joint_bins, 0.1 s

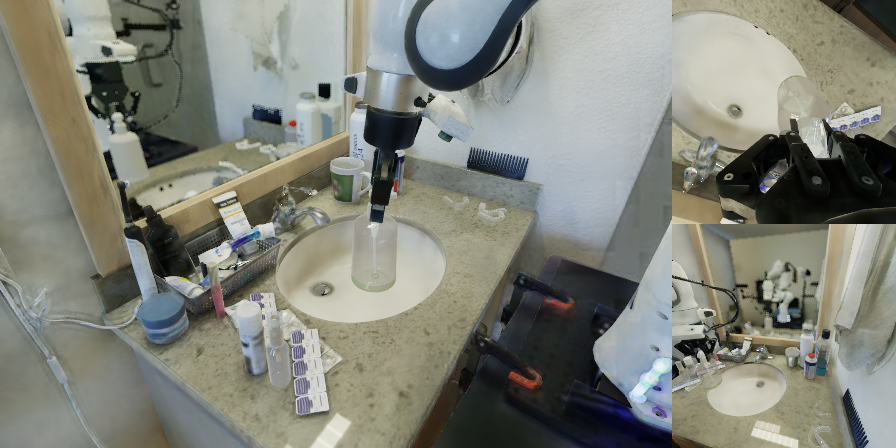R joints 6 -14 8 -154 6 144 -24, 409 103 202, 6 5 -100, -53 85 1, 30. Camera 110 572 500, 55 -67 -51, -77 -64 0

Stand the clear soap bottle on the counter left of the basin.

135 125 134 125 132 128 132 0
